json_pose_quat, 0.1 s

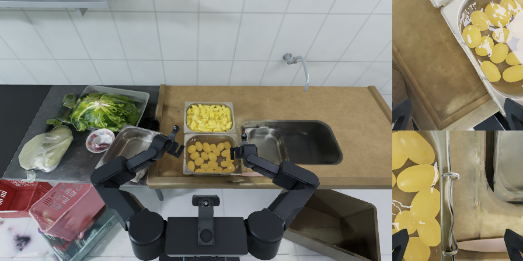R 445 -234 285, 31 -1 -95, -1 -100 1, 100. L 445 148 382, 36 -23 -90, -52 -85 1, 100. Camera -106 44 1352, 56 -2 -83, -1 -100 1
{"right": {"position": [0.445, -0.234, 0.285], "rotation": [0.005, 0.988, -0.004, 0.155], "gripper": 0.100}, "left": {"position": [0.445, 0.148, 0.382], "rotation": [0.064, 0.939, -0.263, 0.211], "gripper": 0.100}}

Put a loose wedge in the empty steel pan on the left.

{"right": {"position": [0.445, -0.233, 0.285], "rotation": [0.005, 0.988, -0.003, 0.155], "gripper": 0.099}, "left": {"position": [0.502, 0.102, 0.377], "rotation": [0.048, 0.955, -0.236, 0.175], "gripper": 0.099}}
